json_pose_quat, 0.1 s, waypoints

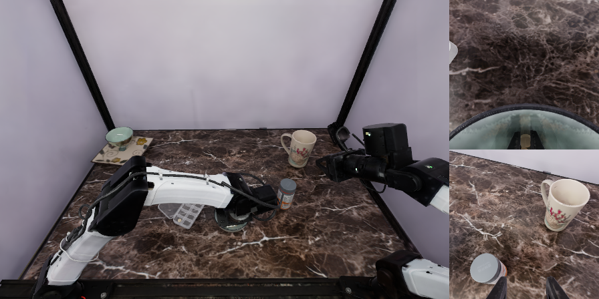R 278 -291 218, 76 31 -57, 37 -93 -1, 37. L 224 -16 26, 46 10 -88, 19 -98 -1, 10. Camera -176 -1 655, 76 0 -65, 0 -100 -1
{"right": {"position": [0.278, -0.291, 0.218], "rotation": [0.090, -0.870, -0.163, -0.456], "gripper": 0.037}, "left": {"position": [0.224, -0.016, 0.026], "rotation": [0.029, -0.966, -0.090, -0.239], "gripper": 0.010}}

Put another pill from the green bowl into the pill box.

{"right": {"gripper": 0.036}, "left": {"position": [0.224, -0.017, 0.076], "rotation": [0.029, -0.967, -0.087, -0.236], "gripper": 0.005}}
